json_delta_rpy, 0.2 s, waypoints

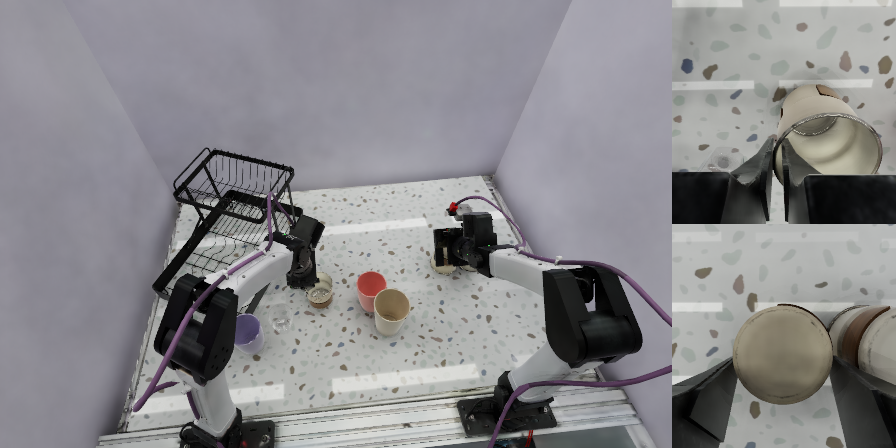R 396 -290 69, 70 2 -71, 2 -100 -1, 75. L 335 123 75, 35 -1 -94, 0 -100 1, 7. Camera -108 56 873, 63 -3 -78, -9 -100 -3

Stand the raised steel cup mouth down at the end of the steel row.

{"right": {"position": {"x": -19.6, "y": 1.9, "z": 23.4}, "rotation": {"roll": 1.0, "pitch": 1.3, "yaw": 0.0}}, "left": {"position": {"x": -13.2, "y": 4.7, "z": 32.7}, "rotation": {"roll": 0.3, "pitch": 3.0, "yaw": 0.0}, "grip": 0.00}}
